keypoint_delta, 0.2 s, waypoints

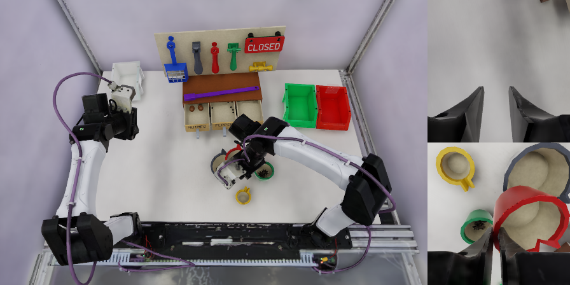R 84 823 363, -29 95 -8, -63 -13 76, 8. L -291 756 480, 19 71 68, 97 0 -26, 28. Camera 957, -2 87 49, 100 3 0

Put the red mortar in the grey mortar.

R477489505485498521495497507 L500500500504500499496500501
